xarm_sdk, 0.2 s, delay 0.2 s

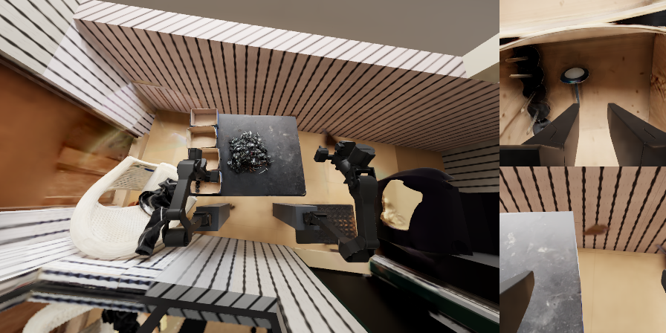R 353 -318 291, 78 -2 -63, -3 -100 0, 86. L 233 313 101, -2 0 -100, -7 -100 0, 19. Camera 117 91 904, 23 -4 -97, 0 -100 4
right.set_servo_cartesian([353.0, -318.4, 291.3, -179.9, -51.0, -1.7])
right.set_gripper_position(849)
left.set_servo_cartesian([233.0, 313.3, 100.6, 179.8, 1.2, -4.3])
left.set_gripper_position(186)

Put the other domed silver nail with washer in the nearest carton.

right.set_servo_cartesian([352.9, -318.4, 291.6, -179.9, -51.1, -1.7])
left.set_servo_cartesian([307.1, 199.6, 108.4, 180.2, -2.9, -25.5])
left.set_gripper_position(200)
